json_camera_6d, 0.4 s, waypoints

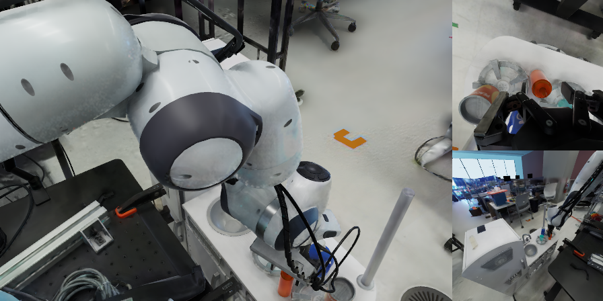R 148 306 914, -5 78 63, -81 -40 43, 66. Camera 924, 0 -74 -67
{"arm": {"position": [0.148, 0.306, 0.914], "rotation": [-0.589, 0.482, -0.649, -0.807, -0.403, 0.432], "gripper": 0.066}}

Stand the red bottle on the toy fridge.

{"arm": {"position": [0.151, 0.315, 0.920], "rotation": [-0.588, 0.481, -0.650, -0.807, -0.395, 0.438], "gripper": 0.066}}
